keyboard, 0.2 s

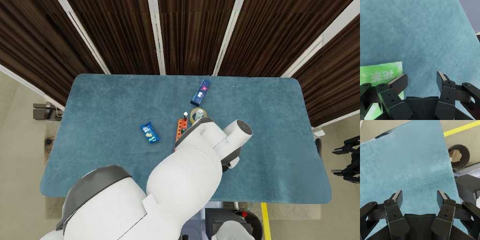R 510 538 52, 0 100 0, -34 0 -94, 58. L 109 828 69, -36 88 -31, -67 -47 -57, 51. Camera 848, 0 94 34, 100 0 0

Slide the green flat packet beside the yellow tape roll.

R> x1
